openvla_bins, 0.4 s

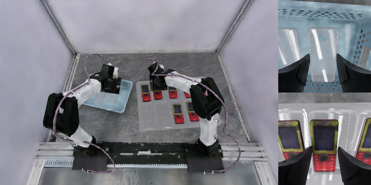R 122 -28 953, 0 4 100, 100 -6 0, 55. L -165 -11 917, 12 1 99, 98 16 -12, 60. Camera 857, -3 -50 -87

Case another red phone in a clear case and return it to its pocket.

123 116 119 125 100 156 115 143 107 92 127 148 109 127
